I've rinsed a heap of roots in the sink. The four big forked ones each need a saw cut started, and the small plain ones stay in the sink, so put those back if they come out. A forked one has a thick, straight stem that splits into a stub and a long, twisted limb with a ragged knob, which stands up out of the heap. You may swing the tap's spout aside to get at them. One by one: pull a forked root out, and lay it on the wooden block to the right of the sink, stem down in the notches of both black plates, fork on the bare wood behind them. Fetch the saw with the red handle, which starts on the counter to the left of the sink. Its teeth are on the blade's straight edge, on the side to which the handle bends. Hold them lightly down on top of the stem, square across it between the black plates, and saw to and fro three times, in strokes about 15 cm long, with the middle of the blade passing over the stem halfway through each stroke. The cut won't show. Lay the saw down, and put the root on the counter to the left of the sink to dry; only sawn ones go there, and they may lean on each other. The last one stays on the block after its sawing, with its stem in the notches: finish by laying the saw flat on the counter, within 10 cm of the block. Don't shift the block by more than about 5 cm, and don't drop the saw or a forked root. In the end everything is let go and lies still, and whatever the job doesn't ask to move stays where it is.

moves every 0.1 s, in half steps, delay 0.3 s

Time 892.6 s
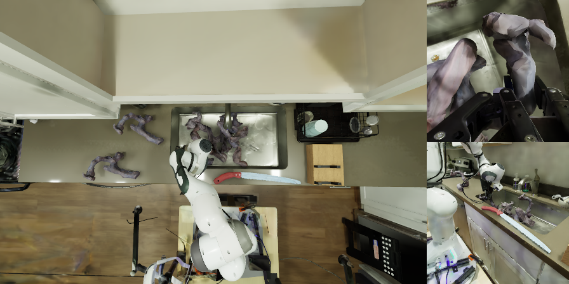C583 R430797259446584492419451534028e497671175

R497406525
R497384528
R497370525
R501362523
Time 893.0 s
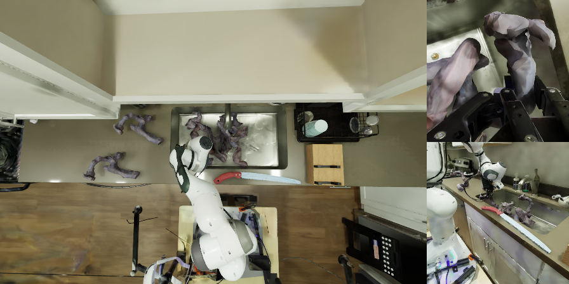C583 R431794261446584490419452534027e497671175

R504362520
R505364516
R509364514
R510362512
